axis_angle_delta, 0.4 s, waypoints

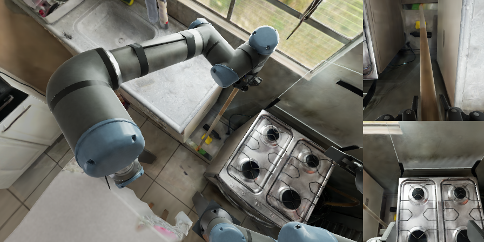R 379 -355 1340, 49 0 -87, 1 -100 1, 87. L 556 0 1120, 19 -2 -98, 0 100 -2, 30. Camera 91 -25 1821, 22 17 -96, 61 -79 0

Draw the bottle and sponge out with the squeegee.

left position: 14.2 2.4 1.2; rotation: -0.04 -1.00 -0.02 10.1; gripper: 0.1
